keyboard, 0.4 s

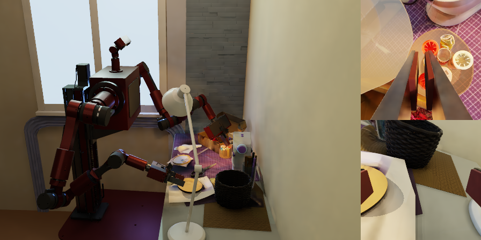R 4 748 1285, 93 35 -12, 0 -30 -95, 92. L 265 778 1750, 50 84 -22, -68 22 -70, 6. Camera 852, 0 34 94, 100 0 0

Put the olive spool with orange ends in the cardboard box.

L> a2 f2 s1 z13
